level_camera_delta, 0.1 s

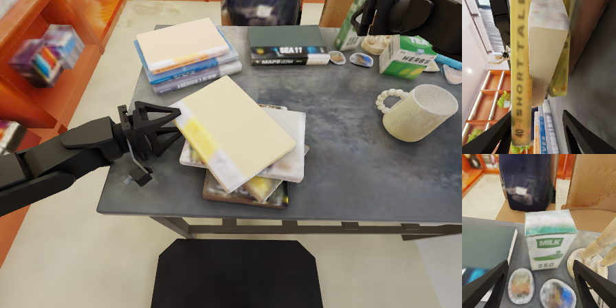R 337 282 524, -12 51 85, 99 1 13, 75. L -107 335 250, 92 6 40, -4 100 -5, 54. Base. Camera 387, 0 88 47, 100 0 0

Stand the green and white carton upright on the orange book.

R498506516500500500501 L496501496496501511502 B500500501
